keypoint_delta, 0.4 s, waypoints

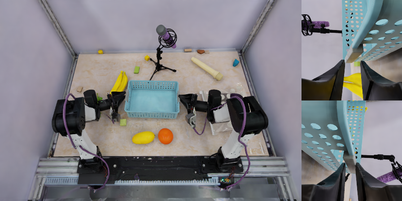R 137 878 498, -95 18 27, -13 -97 19, 16. L -178 877 520, 93 15 34, -6 97 -24, 27. Camera 964, -3 87 48, 100 3 0

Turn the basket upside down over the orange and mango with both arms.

R500500500499495501501505499 L521497513501496503500504500
